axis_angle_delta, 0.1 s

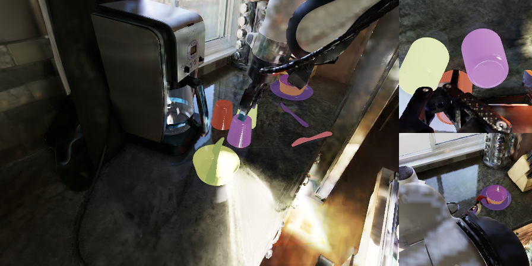R 498 41 107, 17 3 -99, -17 99 0, 79. Camera 264 531 430, 51 -61 -61, -76 -65 2

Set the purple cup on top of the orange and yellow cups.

position: 0.1 0.1 0.0; rotation: -0.33 0.10 0.94 0.2; gripper: 8.0
